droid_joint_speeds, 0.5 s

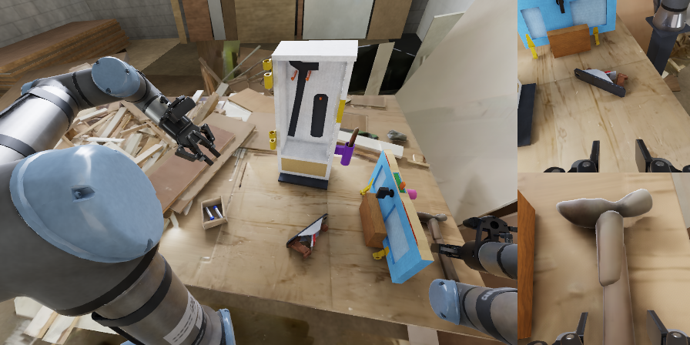R joints -95 -100 -148 6 96 1, 417 -449 22, 46 6 -89, -7 -99 -10, 55. L joints -62 -102 -83 -121 60 145, 499 267 302, -22 -68 -70, -95 30 0, 35. Camera 73 6 734, 65 19 -74, 17 -98 -10

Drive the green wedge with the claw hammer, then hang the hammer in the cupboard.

[0.00, 0.00, 0.00, 0.00, 0.00, 0.00, 0.38, 0.00, 0.00, 0.00, 0.00, 0.00, 0.00, 0.60]
